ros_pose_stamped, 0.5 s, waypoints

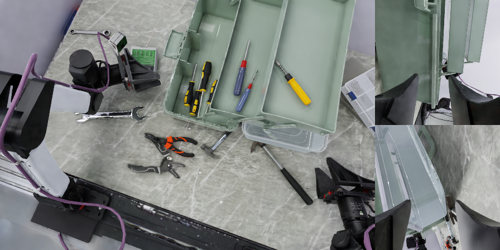R 314 -348 85, 90 22 -39, -38 -9 -92, 58. L 397 189 109, 56 -82 -8, 3 -7 100, 41. Camera 160 16 763, 20 6 -98, 33 -95 1
right_pose: {position: {x: 0.3144, y: -0.3476, z: 0.0851}, orientation: {x: -0.655, y: 0.514, z: -0.340, w: 0.438}}
right_gripper: {position: 0.0585}
left_pose: {position: {x: 0.3965, y: 0.1886, z: 0.1090}, orientation: {x: 0.703, y: 0.211, z: 0.206, w: 0.647}}
left_gripper: {position: 0.0405}

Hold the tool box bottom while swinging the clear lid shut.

right_pose: {position: {x: 0.3541, y: -0.3552, z: 0.0732}, orientation: {x: -0.566, y: 0.586, z: -0.363, w: 0.452}}
right_gripper: {position: 0.0601}
left_pose: {position: {x: 0.3964, y: 0.1886, z: 0.1089}, orientation: {x: 0.703, y: 0.211, z: 0.206, w: 0.647}}
left_gripper: {position: 0.0409}
